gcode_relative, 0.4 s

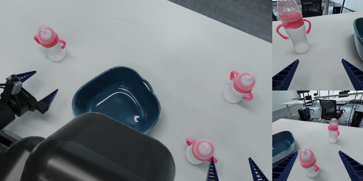R 262 -263 224, 84 45 -29, 45 -89 -10, 103. L 264 368 84, 91 -22 -35, -23 -97 0, 103. Camera 90 -62 1037, 28 14 -95, 44 -90 0

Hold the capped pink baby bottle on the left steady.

T1 G91 G1 X7.5 Y22.4 Z3.6 A2.5 B1.7 C4.2 S103.4
T2 G91 G1 X6.1 Y22.4 Z-5.8 A-0.7 B-3.2 C0.2 S103.4
